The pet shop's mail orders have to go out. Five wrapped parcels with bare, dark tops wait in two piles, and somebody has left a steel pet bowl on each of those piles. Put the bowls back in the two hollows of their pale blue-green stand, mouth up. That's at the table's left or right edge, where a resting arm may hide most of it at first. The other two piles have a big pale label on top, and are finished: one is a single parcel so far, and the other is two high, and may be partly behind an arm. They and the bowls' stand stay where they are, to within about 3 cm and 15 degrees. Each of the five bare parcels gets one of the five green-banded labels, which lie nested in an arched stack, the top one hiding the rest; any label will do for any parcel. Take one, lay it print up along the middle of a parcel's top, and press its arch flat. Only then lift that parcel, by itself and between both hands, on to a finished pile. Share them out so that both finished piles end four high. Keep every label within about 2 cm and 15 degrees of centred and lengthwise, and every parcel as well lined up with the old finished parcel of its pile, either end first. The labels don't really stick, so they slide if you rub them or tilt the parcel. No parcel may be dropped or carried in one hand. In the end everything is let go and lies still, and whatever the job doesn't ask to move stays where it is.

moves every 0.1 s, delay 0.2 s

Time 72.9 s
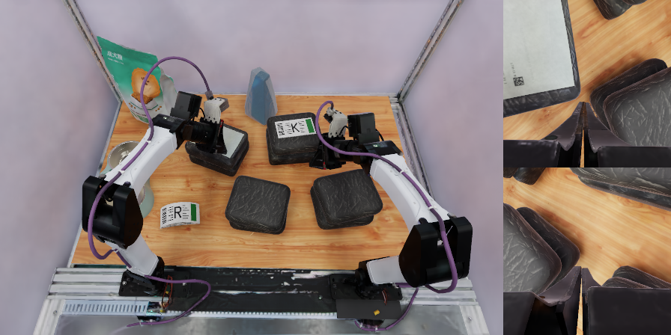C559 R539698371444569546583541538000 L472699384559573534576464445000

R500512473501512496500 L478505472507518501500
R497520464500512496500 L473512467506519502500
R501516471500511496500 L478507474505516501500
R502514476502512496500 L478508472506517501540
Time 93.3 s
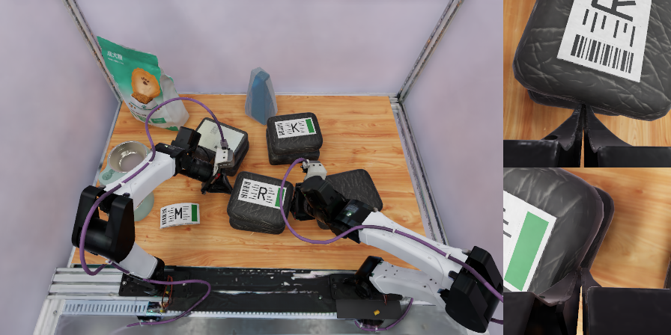C559 R524712344463571560593531521000 L481708354585552488499478402000

R469450508509494519500 L511479495502504494500
R468450508509494519500 L511479495502504494500
R468450508509494519500 L511479495502504494500
R468450508509494519500 L511479496502504494500
R469451514509493518500 L513480501502503494500
R470453519509492518500 L515482506502503494500
R474450527509490517500 L518478514503502494500
R477449534509488516500 L521476522504501494500
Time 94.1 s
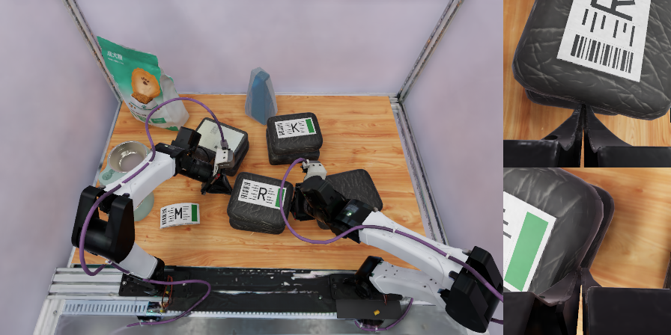C559 R524712344463571560593531521000 L481708354585552488499478403000

R481446541509485515500 L525473530505500494500
R485445545509483514500 L528470535505499495500
R481449534509483514500 L523475527504499495500
R482451531509481513500 L524475528504498496500
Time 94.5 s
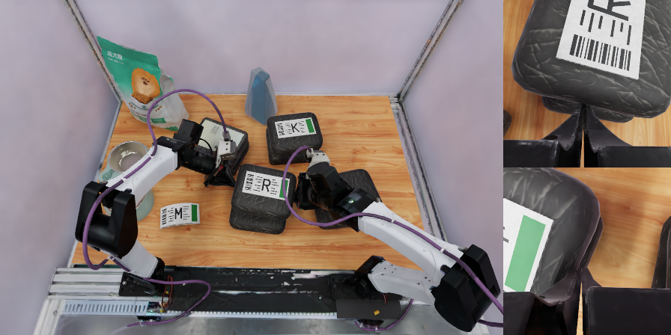C559 R528709353463571559593532520000 L484704360586550490501479402000

R484453530508479512500 L524476529504498497500
R483454528507480513500 L524477528504498497500
R486454532507480513500 L526476533505498497500
R486456531507479512500 L526477533505497497500
